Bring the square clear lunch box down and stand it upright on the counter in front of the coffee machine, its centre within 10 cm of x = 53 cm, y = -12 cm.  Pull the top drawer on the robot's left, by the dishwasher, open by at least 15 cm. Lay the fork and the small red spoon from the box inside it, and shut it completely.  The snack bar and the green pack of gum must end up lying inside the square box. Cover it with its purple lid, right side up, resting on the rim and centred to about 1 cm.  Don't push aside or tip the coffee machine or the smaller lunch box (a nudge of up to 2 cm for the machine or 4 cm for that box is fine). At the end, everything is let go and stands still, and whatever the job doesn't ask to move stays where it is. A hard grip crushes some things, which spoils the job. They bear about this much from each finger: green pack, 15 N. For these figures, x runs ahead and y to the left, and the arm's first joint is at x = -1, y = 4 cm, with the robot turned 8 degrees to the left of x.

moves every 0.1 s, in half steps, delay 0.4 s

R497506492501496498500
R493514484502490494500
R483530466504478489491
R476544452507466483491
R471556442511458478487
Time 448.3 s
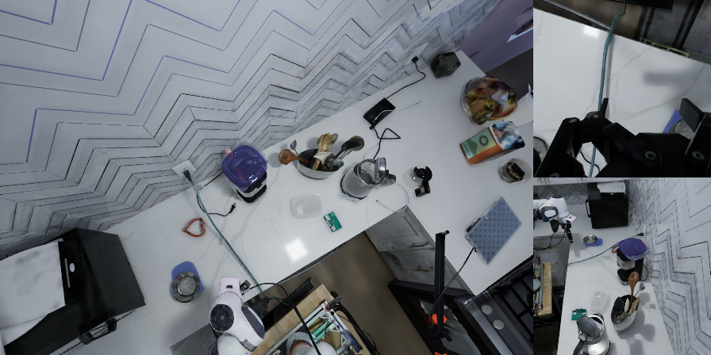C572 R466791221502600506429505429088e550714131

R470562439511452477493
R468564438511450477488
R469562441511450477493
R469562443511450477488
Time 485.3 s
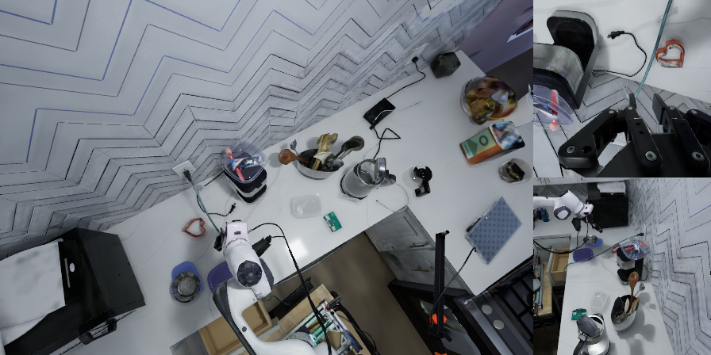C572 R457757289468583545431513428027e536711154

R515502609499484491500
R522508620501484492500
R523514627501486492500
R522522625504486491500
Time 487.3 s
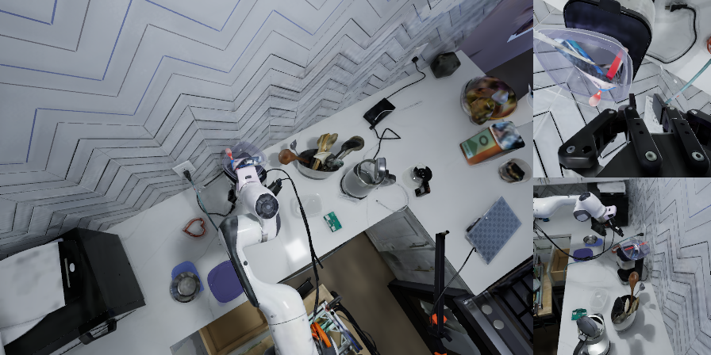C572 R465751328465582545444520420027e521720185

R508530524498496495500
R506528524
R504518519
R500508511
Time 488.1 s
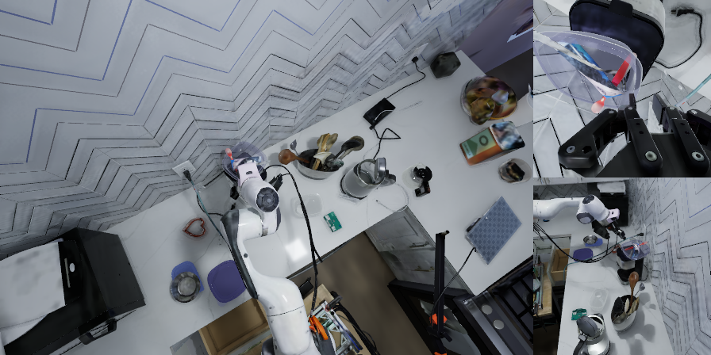C572 R466755333466584543446520418027e519723190

R500500494
R500500494
R500500494
R500500494
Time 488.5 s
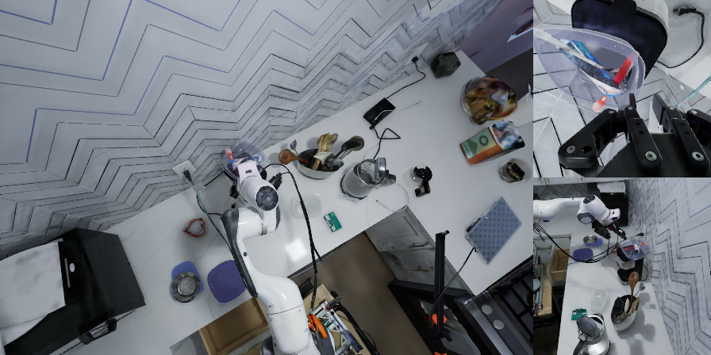C572 R466755333466584543446521418027e519723190

R500500494
R502502494
R502502494
R502504494
R501504496
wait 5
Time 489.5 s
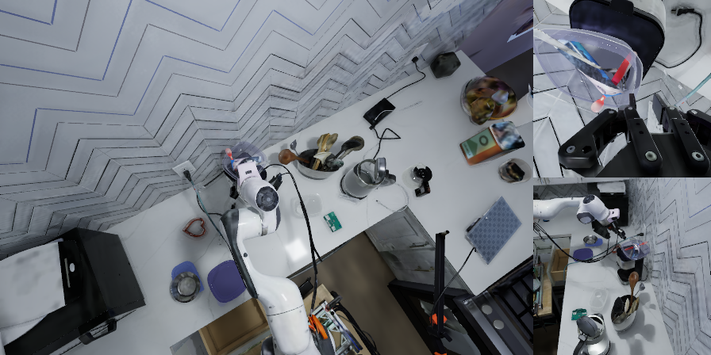C572 R466755332466584543447520418027e519723190

hold
R499512508502498501500
R497524514
R494540521503496499500
R489550528503494499500
R485550533504494500500
R482548536504494500500
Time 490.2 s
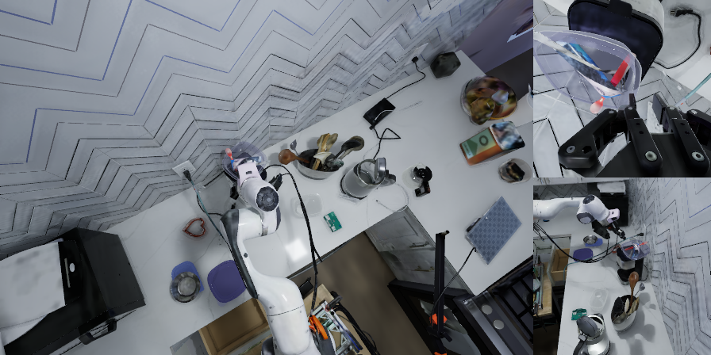C572 R466756332466584542447520418027e519723190

R482540536504496500500
R483532532
R487518527
R491508524
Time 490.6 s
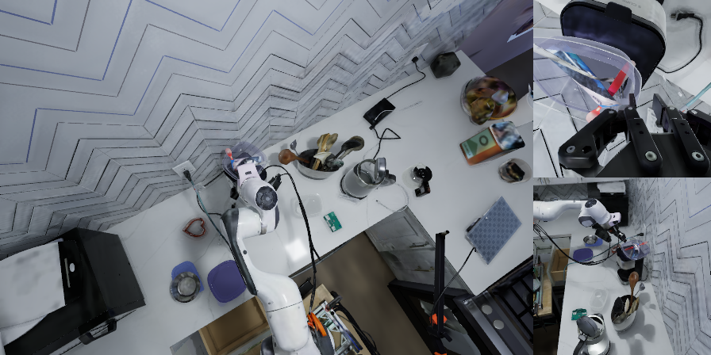C572 R465763333466585541448520417027e519724191

R492500520
R492498520
R493498519
R493498519
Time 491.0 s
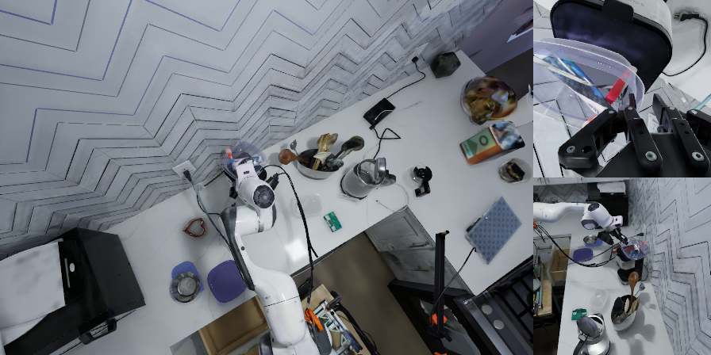C572 R464767335466585541448520417027e518725193

R495498519
R496500516
R498500512502498501473
R497502507500500500473
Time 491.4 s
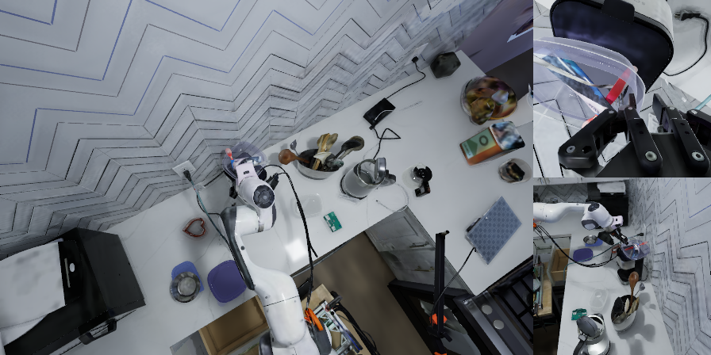C572 R464767336466584542449520417027e517726193

R499500504500500500476
R500500500500500500486
R501492496500500500493
R501484496500500500494
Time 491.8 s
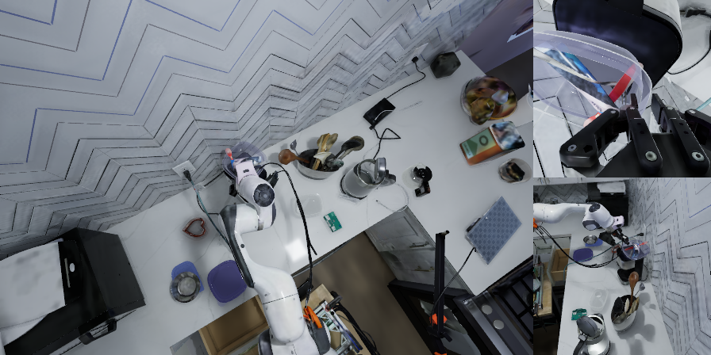C572 R463767338465584542449521416014e517727195

R501462496500500500494
R502442494
R503450493
R503466493
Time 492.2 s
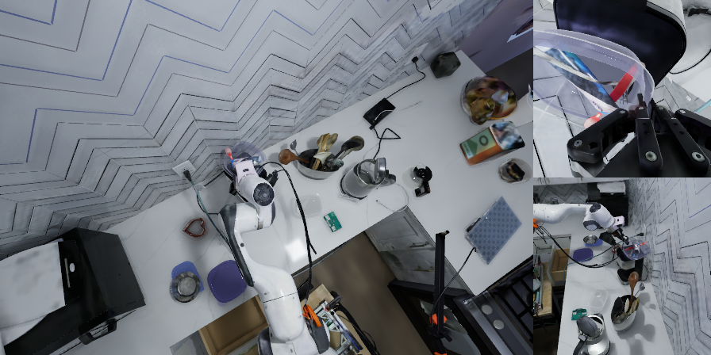C572 R463767338465583543449521417006e517727195

R503486493
R503498493494502498494
R503502493494502498494
R503502493494502498494
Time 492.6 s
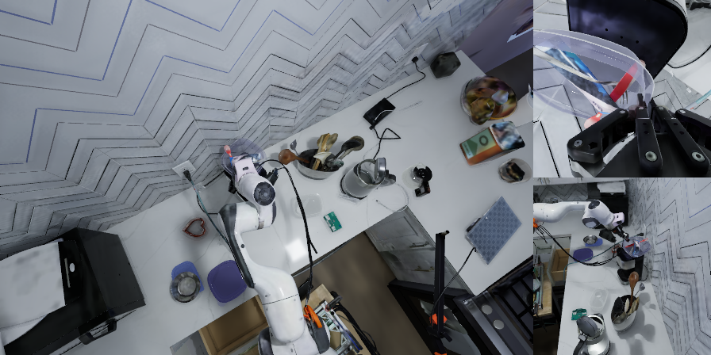C572 R463760339464582544450523416006e517727195

R505498493
R504496495
R503498497
R505500498
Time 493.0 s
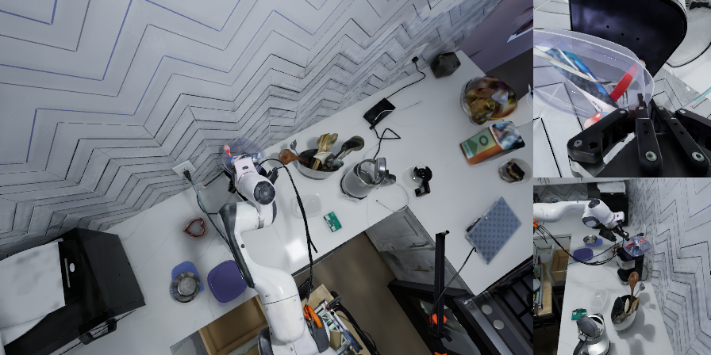C572 R462760338464583543450522416006e517728196

R504502500
hold
hold
hold
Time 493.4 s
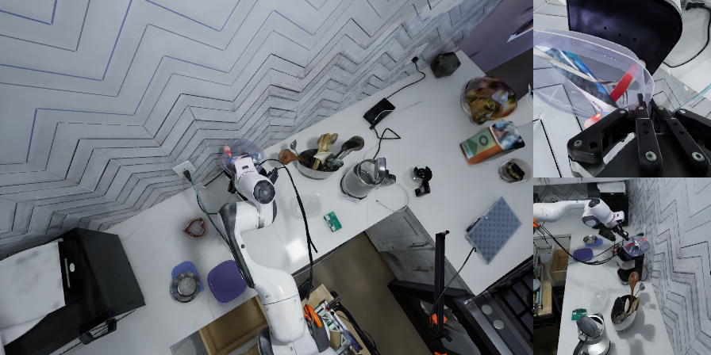C572 R463759338465584542450521416006e517728196

hold
R504500491
R509500482500498500494
R523500457502494501494
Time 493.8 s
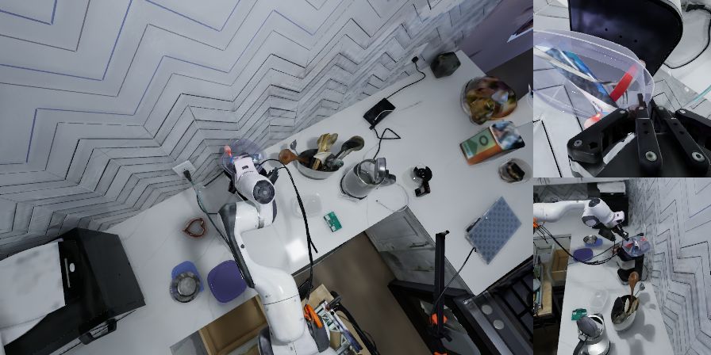C572 R463759338465584542450521416006e517727195

R536498435502490501494
R549496412504486501494
R554494399507484505494
R553496396507482505494
R552498389506482507494
R548502388505482508494
R545502391507482509494
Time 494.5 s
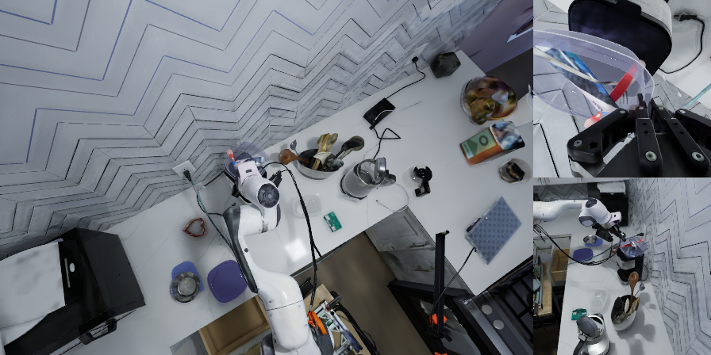C572 R468759331465584541453522414006e521723189

R545504391507482509494
R545504391510482508494
R543502395510482508494
R545502395510482508494
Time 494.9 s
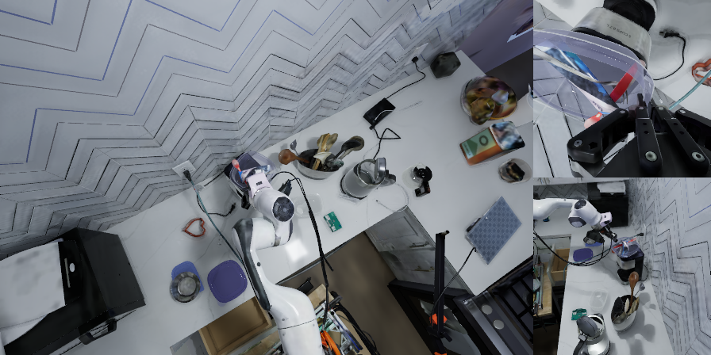C572 R476758319462584538459522411006e527716177

R546502393509482510494
R544502397507484509494
R545506395507484509494
R544508393507482509494
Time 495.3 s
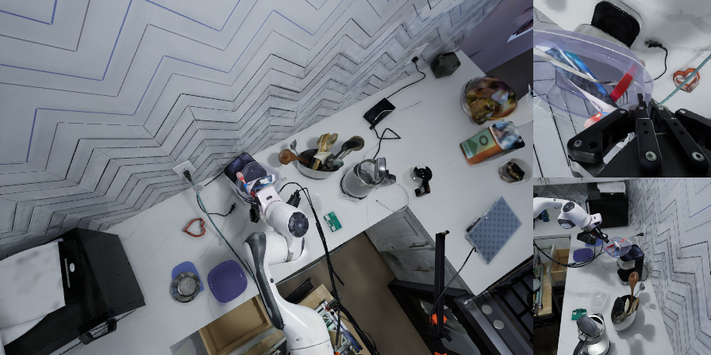C572 R483758306458583537466523409006e534712165

R541510394507482509494
R540522393505482508494
R538534392505482508494
R533542399505484508494
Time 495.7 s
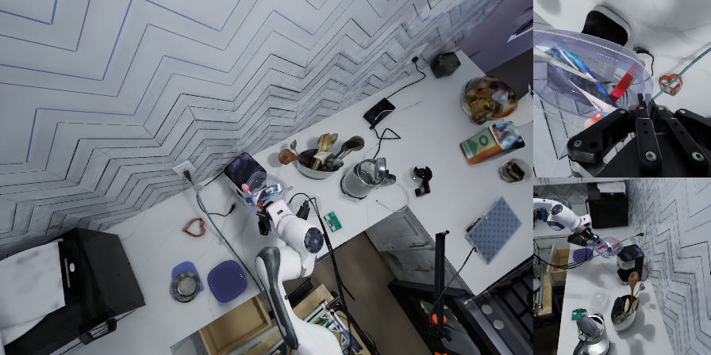C572 R491758295455582536471525407006e540711153

R527560408505486508494
R520572416505488508494
R513578428506490507494
R507586443508492507494
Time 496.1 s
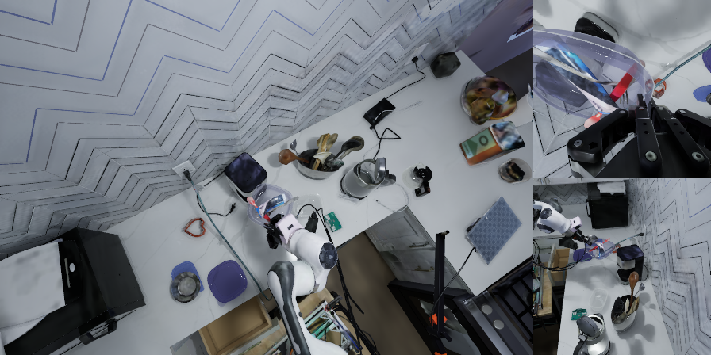C572 R497761283452581533477525406006e546712142

R503590454508496507494
R500590461508496507494
R499592465508498507494
R496594466508498507494
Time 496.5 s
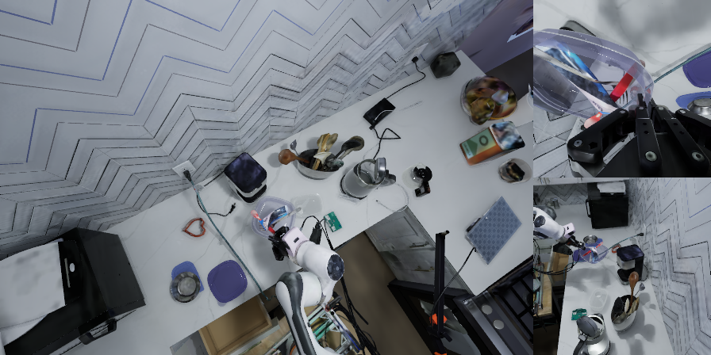C572 R501771273450581530482524405006e550713135

R493590467508498507494
R492590467508498507494
R491590469508498507494
R493588469508498507494
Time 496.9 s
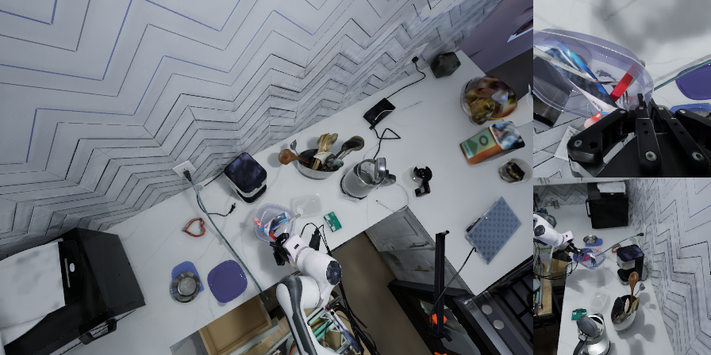C572 R502785269450581530483524405006e551714133

R494592472508500507494
R495594474509500505494
R495586479507500505494
R495584485505500504494
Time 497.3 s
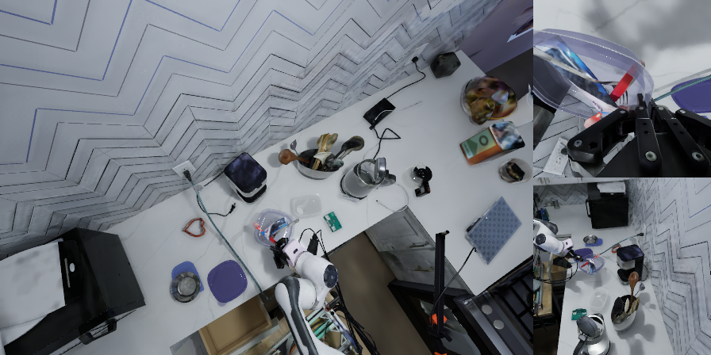C572 R502799266449581530483524405006e553714134

R495578490506500502494
R498572495506500502494
R498556495
R500548496
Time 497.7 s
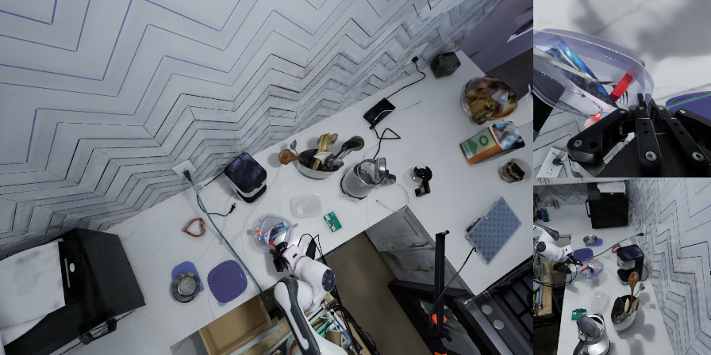C572 R502811263448580530483525405006e554714137

R500540496
R500536496506500502494
R500534494
R500526494
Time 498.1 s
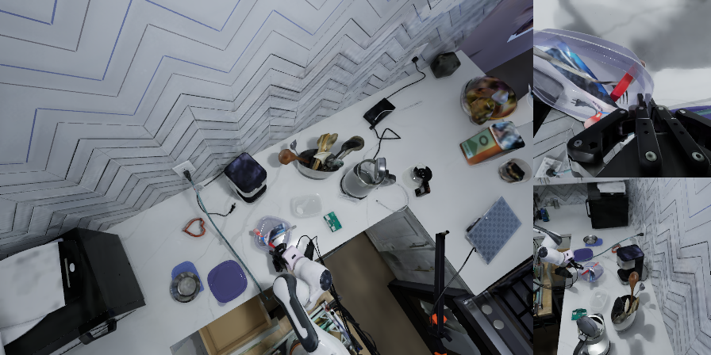C572 R502820263447579530483525405006e554713142

R500524494
R500524494
R501526492
R503528493
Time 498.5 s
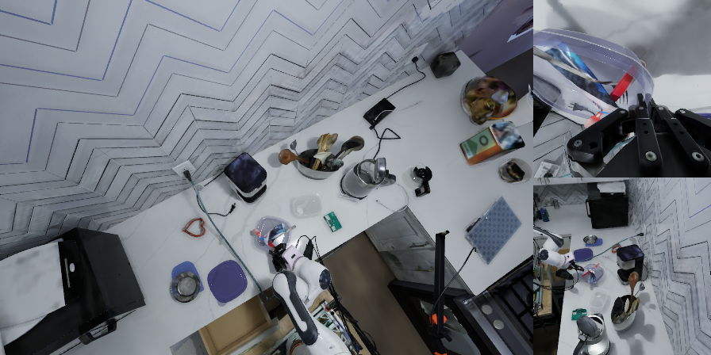C572 R501823263447579530483525405006e554713146

R503524493
R503518493
R501512492
R501508492
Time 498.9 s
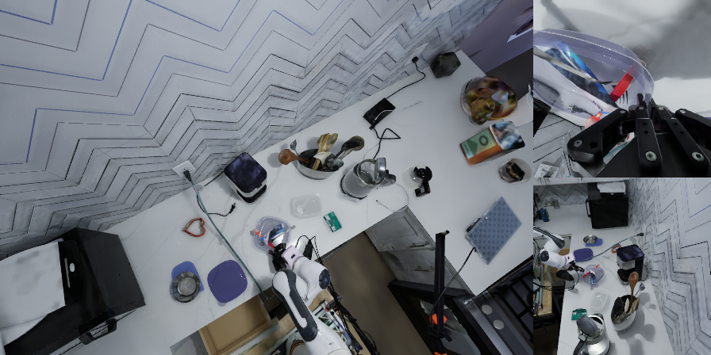C572 R501826263446579530483525405006e554713148

R501508492
R503508493
R501506492
R501504492
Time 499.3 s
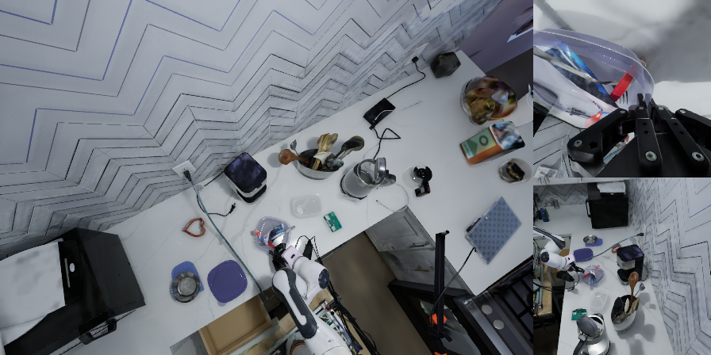C572 R501827263447579530483525405006e554713149

R498498493
R498494495
R499492497
R498494499
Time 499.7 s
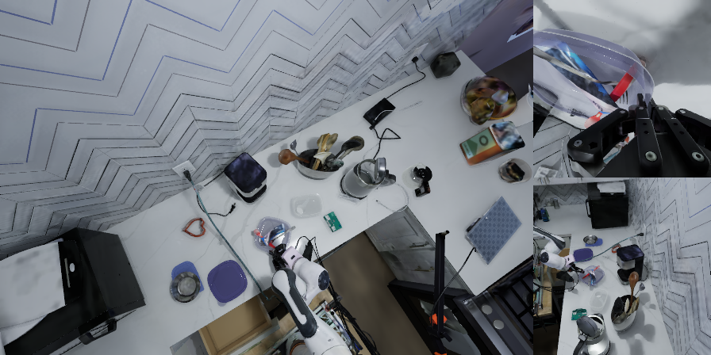C572 R502828263447579532483526405006e554713149

hold
hold
hold
hold
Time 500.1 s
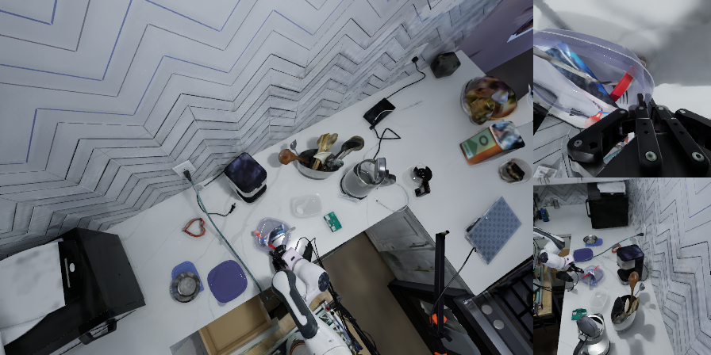C572 R501828262447578532482527405006e555713148

hold
R502502501501500498520
R502500501501500498520
R502500501500500500518
R501500498498500499509
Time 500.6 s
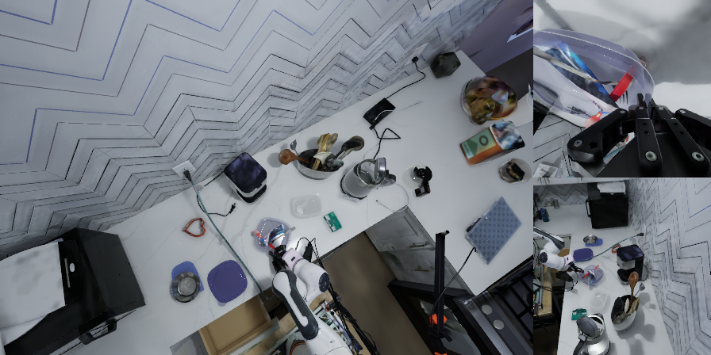C572 R501828262446578532482527405006e555713148

R509488493
R520474488
R530456488498496489500
R538444485496492481500
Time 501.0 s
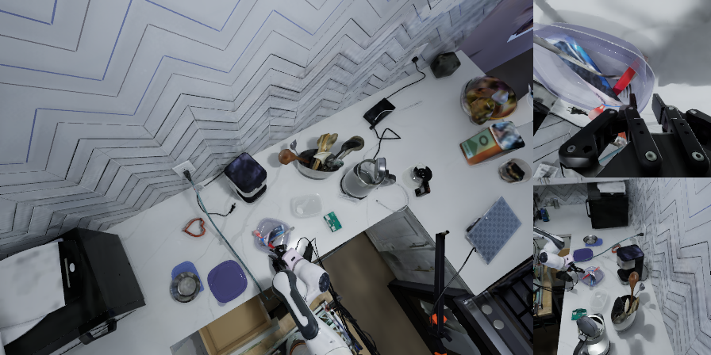C572 R502827262447578533482527405026e555713147

R530456495495486470500
R523472507494482461500
R514488518491480456500
R513502527489480451500
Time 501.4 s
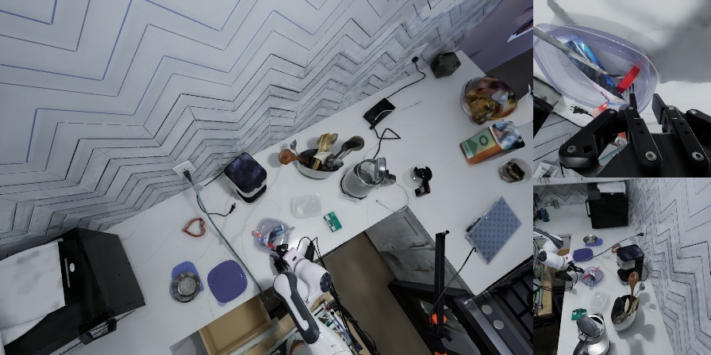C572 R505823262450580533486530406026e555713144

R515510534488480448500
R517516539487482446500
R519516540487482446500
R520516542487482446500
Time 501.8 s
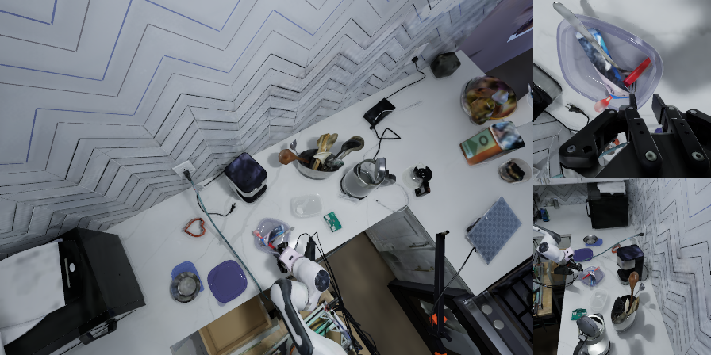C572 R507817264462588530502533406026e550713140

R520514542489484446500
R522512543489484446500
R523512541489484444500
R524510542489484444500
